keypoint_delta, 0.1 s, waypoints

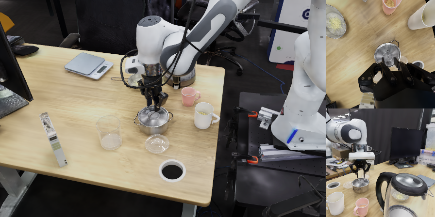R -39 735 796, 1 100 1, 69 0 -72, 41. Camera 842, 0 69 73, 100 0 0

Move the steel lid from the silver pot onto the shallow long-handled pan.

R499500500496500502502500495
